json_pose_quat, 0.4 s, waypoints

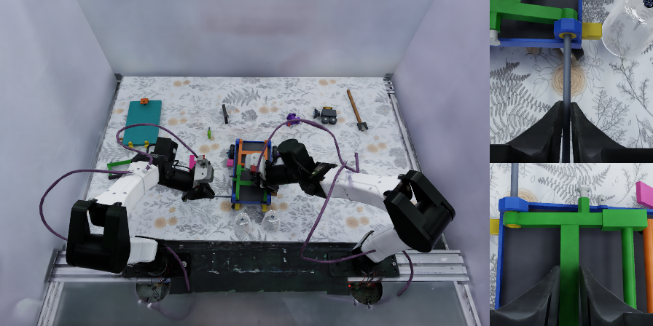R 227 19 97, 14 85 -51, 98 -6 18, 14. L 191 144 91, -4 -86 -51, -100 4 2, 5. Camera -194 36 937, 50 1 -86, 0 -100 -1
{"right": {"position": [0.227, 0.019, 0.097], "rotation": [0.280, -0.601, -0.626, -0.411], "gripper": 0.014}, "left": {"position": [0.191, 0.144, 0.091], "rotation": [0.361, 0.606, -0.623, 0.338], "gripper": 0.005}}

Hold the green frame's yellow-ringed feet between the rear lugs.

{"right": {"position": [0.226, 0.020, 0.096], "rotation": [0.281, -0.601, -0.625, -0.411], "gripper": 0.000}, "left": {"position": [0.191, 0.139, 0.091], "rotation": [0.359, 0.605, -0.625, 0.339], "gripper": 0.000}}
